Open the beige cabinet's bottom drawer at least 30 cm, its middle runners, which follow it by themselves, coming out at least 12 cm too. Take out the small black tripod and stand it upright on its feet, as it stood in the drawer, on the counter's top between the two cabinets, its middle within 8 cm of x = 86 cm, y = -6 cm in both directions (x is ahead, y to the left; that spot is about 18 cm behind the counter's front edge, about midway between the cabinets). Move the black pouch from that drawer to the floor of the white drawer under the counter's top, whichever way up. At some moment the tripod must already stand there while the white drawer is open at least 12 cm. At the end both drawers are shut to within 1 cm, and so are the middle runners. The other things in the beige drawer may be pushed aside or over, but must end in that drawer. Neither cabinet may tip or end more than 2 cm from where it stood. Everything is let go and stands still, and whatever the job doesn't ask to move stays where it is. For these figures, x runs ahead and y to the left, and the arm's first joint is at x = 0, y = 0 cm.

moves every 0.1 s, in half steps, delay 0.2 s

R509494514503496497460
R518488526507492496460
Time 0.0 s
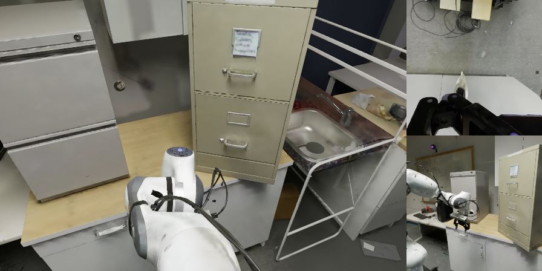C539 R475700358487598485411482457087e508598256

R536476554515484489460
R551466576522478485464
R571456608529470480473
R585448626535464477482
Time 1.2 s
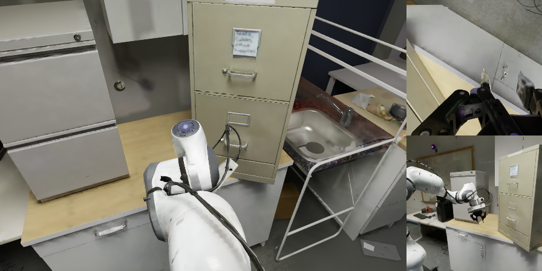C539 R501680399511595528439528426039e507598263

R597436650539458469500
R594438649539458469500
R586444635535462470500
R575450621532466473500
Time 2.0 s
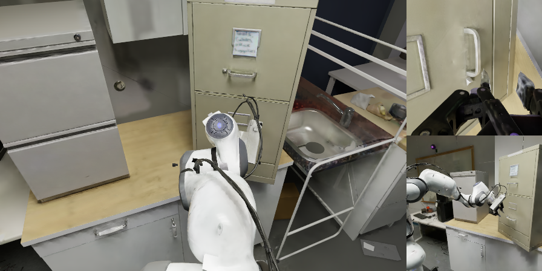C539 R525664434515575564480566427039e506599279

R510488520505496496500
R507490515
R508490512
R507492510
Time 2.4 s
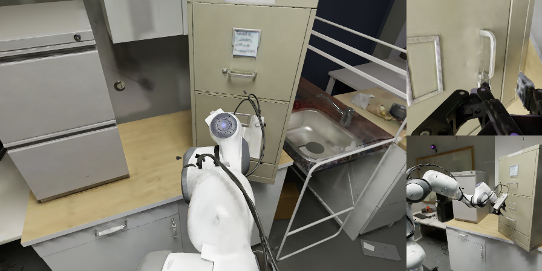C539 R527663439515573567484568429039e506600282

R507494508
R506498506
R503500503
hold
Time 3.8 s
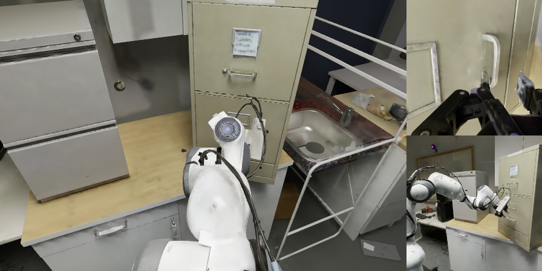C539 R530670444514572568485570430039e504602289

R506552561
R500526542500500500461
R497508524501500502461
R493496513501500502464
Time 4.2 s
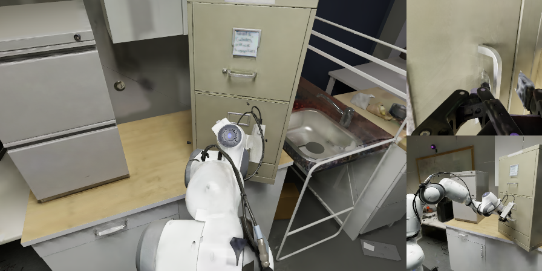C539 R533681453515572568485569430037e503607301

R493492504501498502473
R492494500501498502482
R491500499498498501488
R491500499498498501488
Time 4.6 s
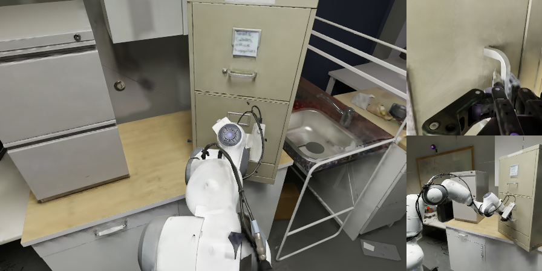C539 R534682455516572568485570430012e503609303

R491500499498498501488
R491500499
R491500499
R491500499
R491500499
R487500485
R485500473
R480500450
R475500426
R467500387
R457500350
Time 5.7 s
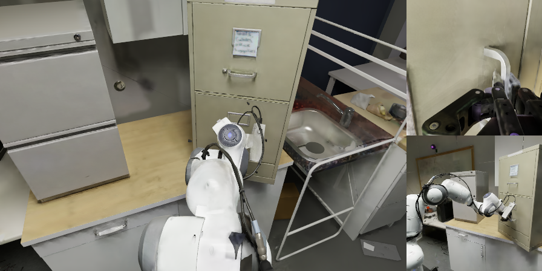C539 R534682455516571569485570431012e503608302

R451500316495500506490
R447500295494500508490
R443500283495498510490
R444500279495498510490
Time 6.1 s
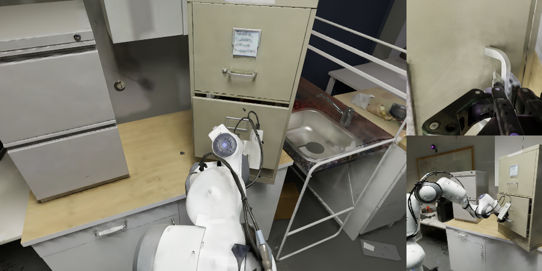C539 R531682444518570569488572431012e504604294

R444500279497498509490
R444500281497500509490
R445498283498502507490
R448498286497502505490
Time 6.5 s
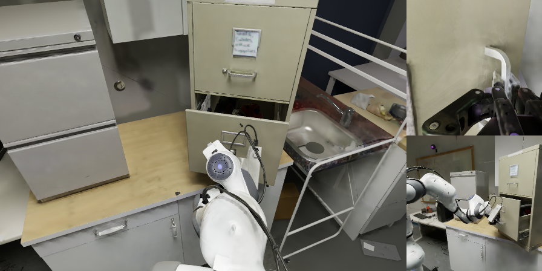C539 R526682422516571569488571430012e508599273

R448498292
R450498300
R457498321
R461498340
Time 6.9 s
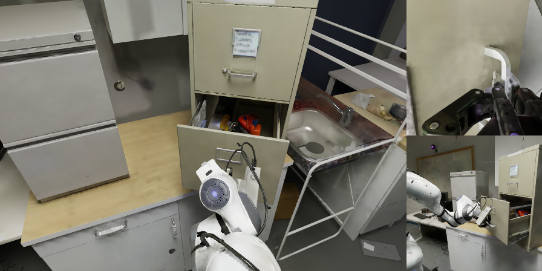C539 R521682399515572568487570429012e511599251

R467496368
R472496391e523572359
R480496422e520558395
R485496446
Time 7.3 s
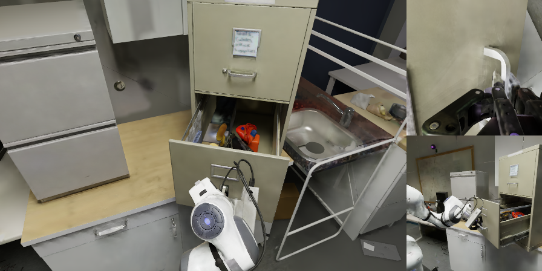C539 R517682382515573567485569429012e512604230

R488496462
R492496473
R491496478
R491496478
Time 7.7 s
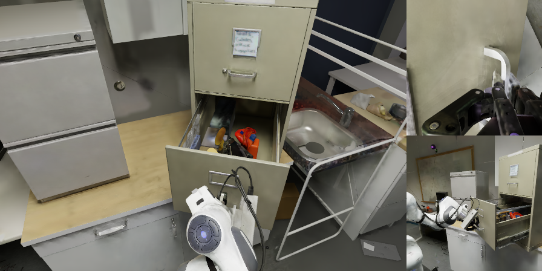C539 R516682376515573567486569429012e513608222

R491496478
R491496478
R491496478
R491496478
R492496480
R492496481
R492496481
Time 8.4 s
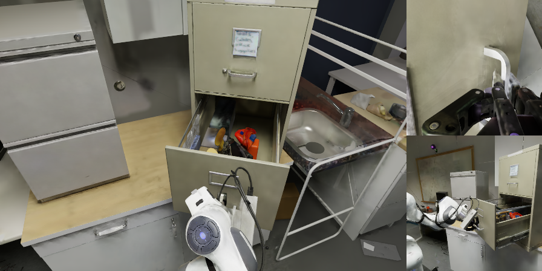C539 R516682376515572567486569429012e513609222

R493496483
R493496483
R493496483
R493496483
R493496483
R493496483
R493496483
R493496483
R493496483
R493496483503500501527
R493496483503500501527
R493496483503500501527
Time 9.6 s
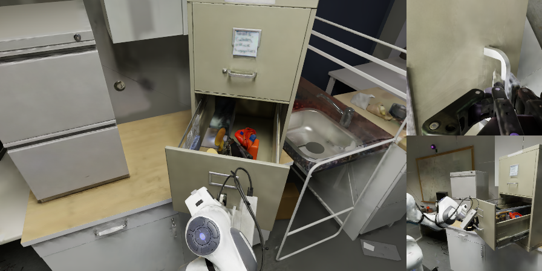C539 R516682375515572567486569429012e513609221

R497500484501502502519
R499502490501502502510
R501504496
R502504499
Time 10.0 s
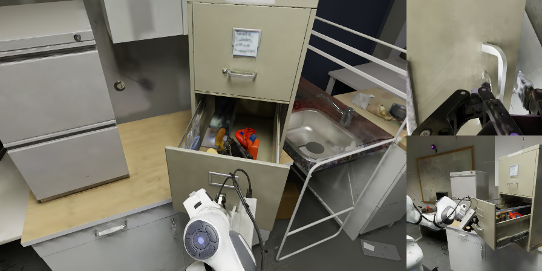C539 R515681374515572568486570430038e514611219

R501504504
R502502506
R502502506
R502502506
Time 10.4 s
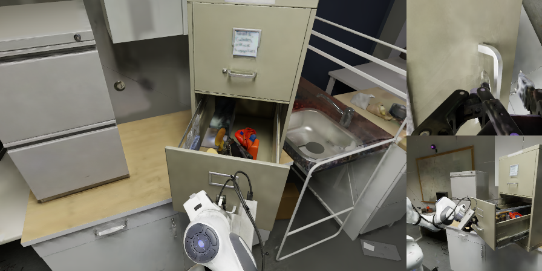C539 R515681373515572568485570430039e515612217

R502502506
R502500506
R498488494
R497474484
R493440471500510506500
R491408457502518512500
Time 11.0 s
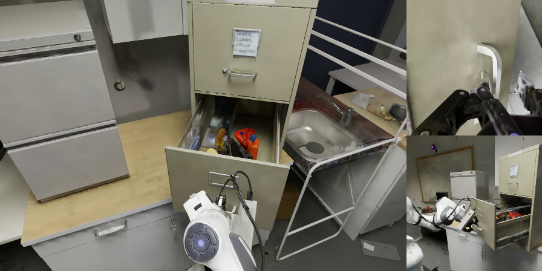C539 R515681373515572568485569430039e515612217

R486366454503532524500
R484338455504546532500
R486328460503554537522
R487328471500558540522
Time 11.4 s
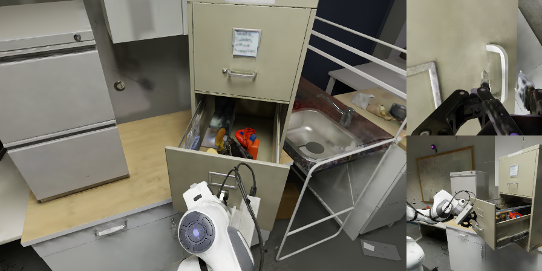C539 R515669369518573566472568432039e518617211

R488340487498560540519
R487348500497560543510
R490356516496560541500
R494362527494562542500
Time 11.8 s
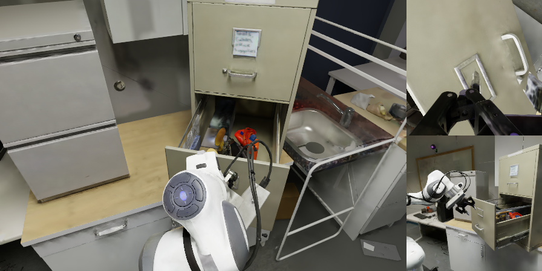C539 R515643364522576561441560447060e516619208

R494366535494562542500
R492366540494562542500
R489390560494562542500
R488414577494560542500
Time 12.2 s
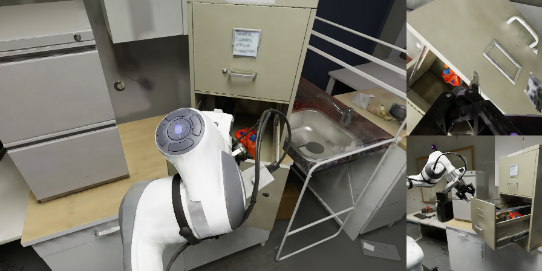C539 R516622365523580555415544471061e511612217

R489466614492560542500
R490508643492558542500
R490540658494554540500
R492556662495550537500
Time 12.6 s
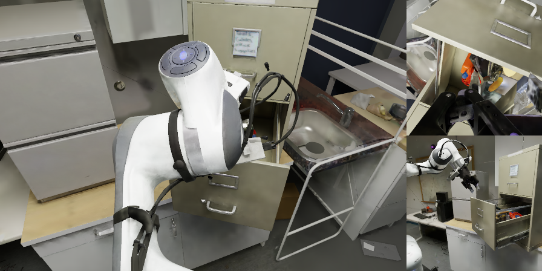C539 R517610374522585547403525501061e505603233

R490552643497540532500
R489540625500534527500
R487524594501524523500
R485512572502516518500
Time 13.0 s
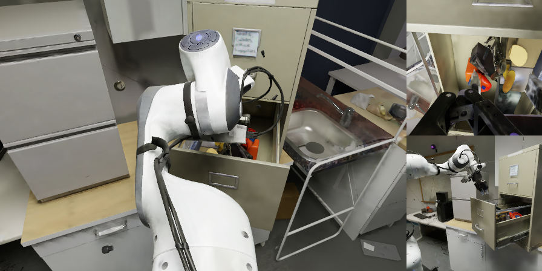C539 R518619395519590539404510526061e503598255

R483500545504508513500
R483494526503502510500
R481492514502500508500
R481492508502498508500
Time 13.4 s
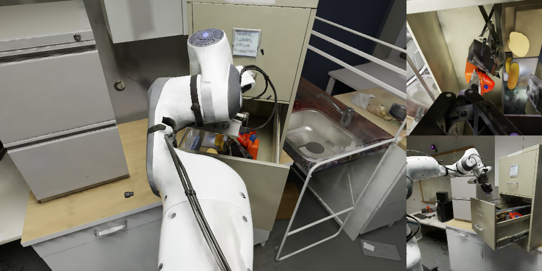C539 R519623405518591537407504536061e503597266

R481496506502496506500
R482498503502496506500
R487500504
R492500502
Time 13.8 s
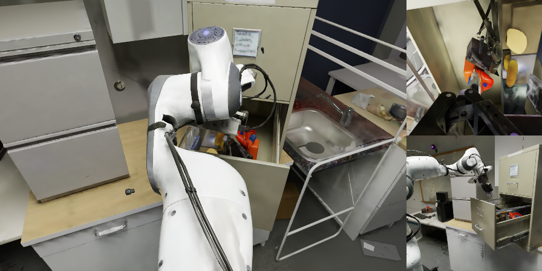C539 R518622406517591537407502537061e503597266

R497500503
hold
hold
hold
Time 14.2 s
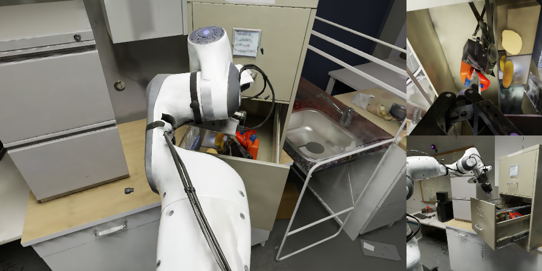C539 R516622406515592538407500537061e503597267

hold
hold
hold
R502518499
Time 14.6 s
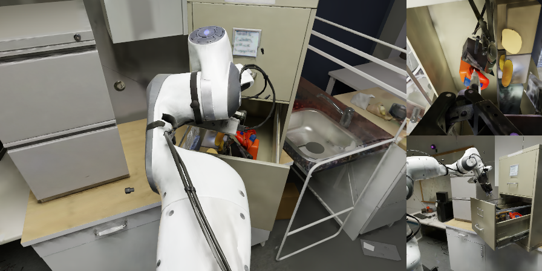C539 R516622406515591538407500536061e503597267

R502536499500502500500
R505574503500504500500
R509604503500508500500
R513618508500508500500
R517620514500508500500
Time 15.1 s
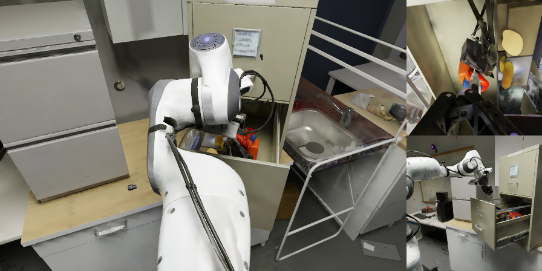C539 R517627408515591538406500535061e503597267

R517598514500506500500
R515578514
R510546505
R508522498
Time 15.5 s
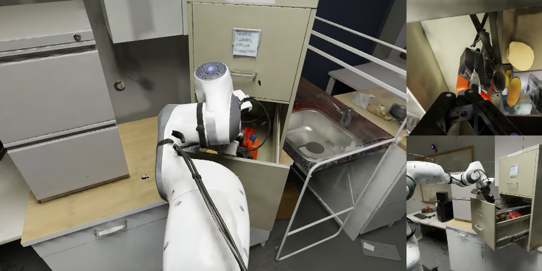C539 R518644412514592537407500536061e503598268

R505506494501506497460
R504500492501506497460
R504500492501506497460
R504500492501504497460
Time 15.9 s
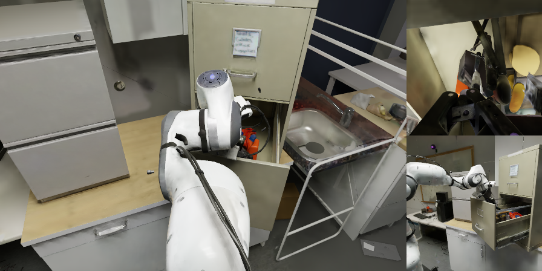C539 R519648413514592537407500536053e503598269

R504500492501504497460
R503500491501502497467
R501500491501502497467
R502500493499500498467
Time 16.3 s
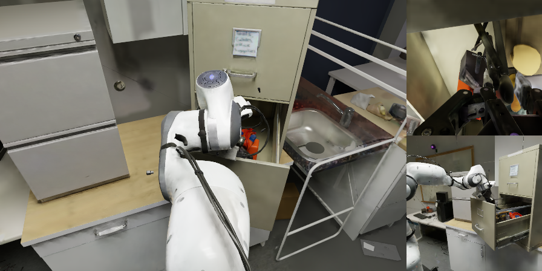C539 R519648413515592537408500538033e503598269

R503502495
hold
hold
hold
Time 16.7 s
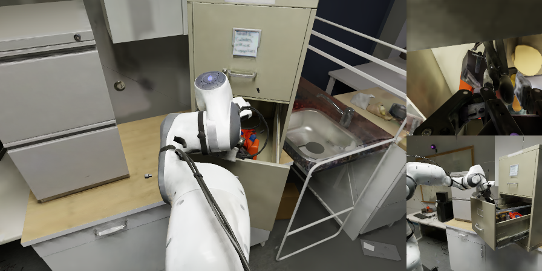C539 R519648412516591538408500539033e503598268

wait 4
R501492502
R500480508
R503458516
R505434524502500499490
R506398534506500498490
R504374541508498498490
R505352542510498497490
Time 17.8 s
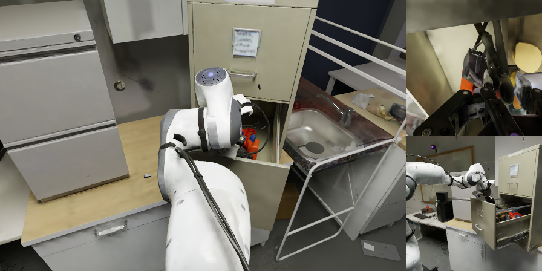C539 R520644412516591538408500539033e503598268

R506338546511498495490
R509326537515496493490
R513320529517496493490
R518316511521492493490
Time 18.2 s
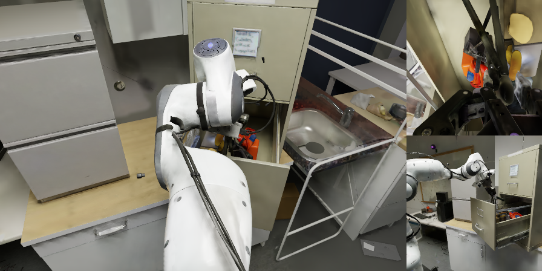C539 R521625415518589543408500539033e503598270

R522312495525490492490
R522310483526490490490
R519308473526488490490
R485316471527486494490
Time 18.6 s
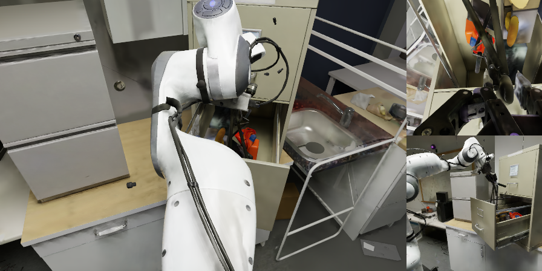C539 R524599414520582553407500536033e503598272

R452324473528486496490
R394372489523484501490
R350416503520484504490
R320458514515486508490
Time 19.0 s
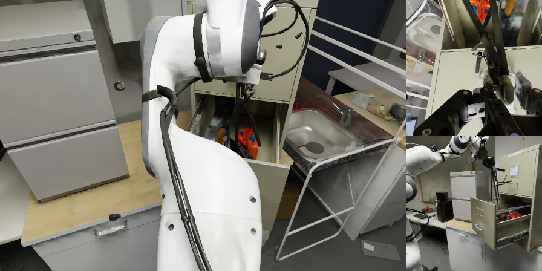C539 R523573409521573565405499531033e503598271

R309480520514490510490
R310486521514492512490
R315488524514492512490
R318490527514492512490
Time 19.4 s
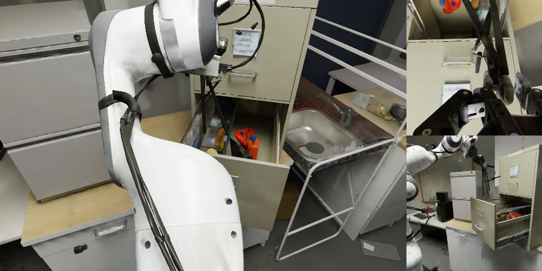C539 R498567408513570570403495523033e501598270

R318490529514492512490
R325510542512492513490
R332528552510492512490
R370566574502492508490
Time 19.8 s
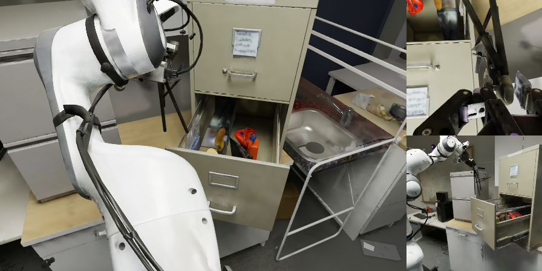C539 R470568409507567574402490518033e497598272

R405600592497492505490
R442624604492492502490
R466636607489492499490
R476640606489492497490
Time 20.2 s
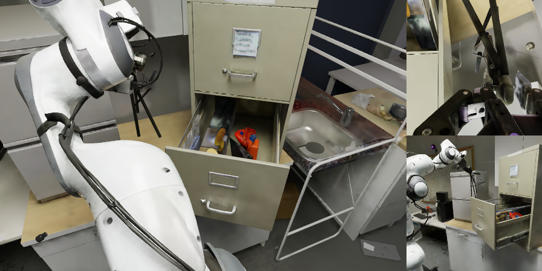C539 R450580417502568573401489513033e494599278

R484638603489492497490
R486638603491490497490
R486636603491490497490
R486636603488490495490
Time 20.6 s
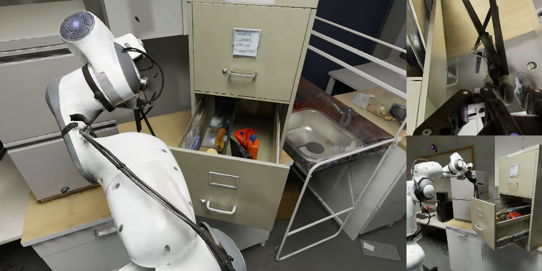C539 R446605432502575567401493511033e492602288

R485636605488488495490
R483634608489488497490
R483630612489490497490
R483622608489492499490
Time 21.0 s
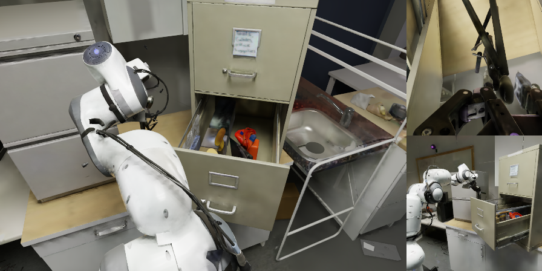C539 R444630444502580559400498507033e490607299

R484612603491492499490
R485598595492494500490
R485588586492496502490
R488574575492498502490
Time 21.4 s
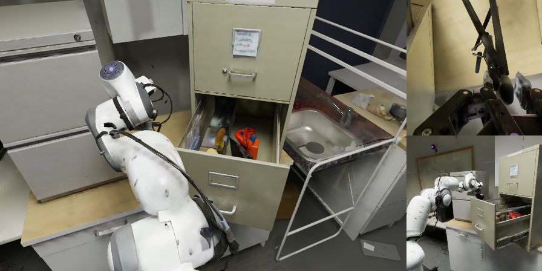C539 R443653456503585552400501503033e487617312

R490564564492498502490
R492550555493500504490
R494542548493500504490
R495528539495500506490
